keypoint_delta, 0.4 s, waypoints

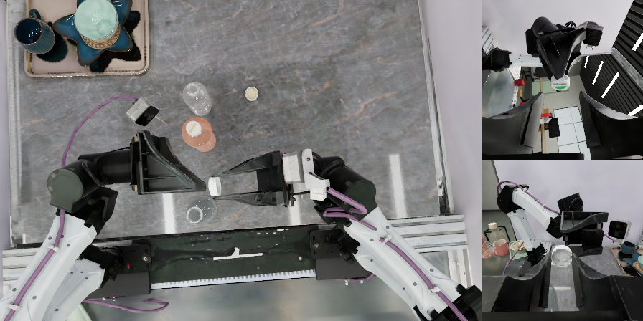R -33 573 -4, -95 -30 -11, -12 1 99, 30. L -83 582 3, 98 -16 8, -16 -99 1, 54. Camera 931, -1 100 6, 100 1 0

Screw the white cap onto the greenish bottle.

R499501501497493538506493478 L500500500499495500500504500
